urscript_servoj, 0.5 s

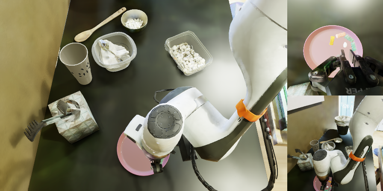R joints 34 45 2 -104 -8 151 26, 525 376 50, 4 -1 -100, -26 96 -2, 20. Camera 537 537 817, 4 -45 -89, -100 -8 0
servoj([0.5896, 0.7932, 0.0337, -1.8135, -0.1425, 2.6389, 0.4609])
rq_move(198)

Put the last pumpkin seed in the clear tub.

servoj([0.6018, 0.8174, 0.0207, -1.7684, -0.1411, 2.5957, 0.4509])
rq_move(199)
